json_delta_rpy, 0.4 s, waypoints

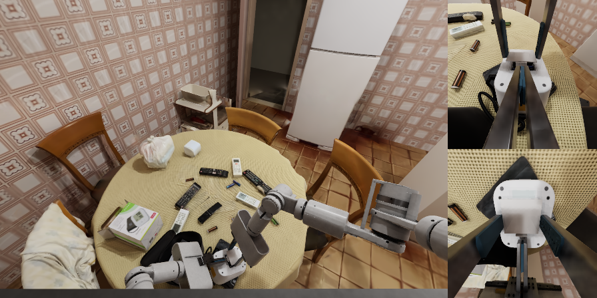R 343 -39 74, -10 32 -94, -92 -40 -3, 53. L 319 11 80, 33 -71 -62, -91 -42 0, 0. Base. Camera 56 -1 879, 75 0 -66, 0 -100 0

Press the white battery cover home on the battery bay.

{"right": {"position": {"x": -0.2, "y": 0.0, "z": -3.3}, "rotation": {"roll": 0.0, "pitch": 0.0, "yaw": -0.2}, "grip": 0.49}, "left": {"position": {"x": 1.5, "y": -2.2, "z": -1.5}, "rotation": {"roll": -0.2, "pitch": -0.1, "yaw": -0.1}}}
